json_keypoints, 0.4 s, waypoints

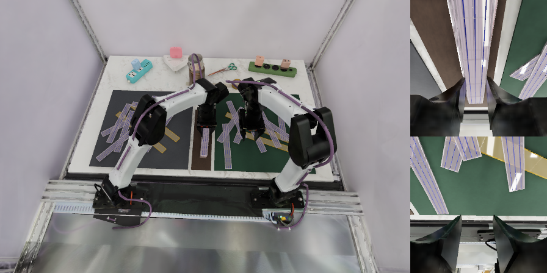R 232 -205 91, -1 -1 -100, 1 -100 1, 42. L 284 -29 31, -2 1 -100, -6 -100 -1, 27. Camera -199 -35 866, 49 1 -87, 1 -100 -1
{"right": {"points": [233.3, -204.5, 211.3, 231.5, -174.2, 91.1, 232.2, -236.5, 91.5]}, "left": {"points": [285.4, -30.2, 151.2, 282.0, -52.0, 30.9, 285.0, -5.2, 31.5]}}

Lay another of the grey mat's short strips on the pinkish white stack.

{"right": {"points": [233.4, -204.5, 211.4, 231.5, -173.7, 91.2, 232.3, -237.0, 91.6]}, "left": {"points": [285.4, -30.2, 151.2, 282.2, -50.0, 31.0, 284.8, -7.2, 31.5]}}
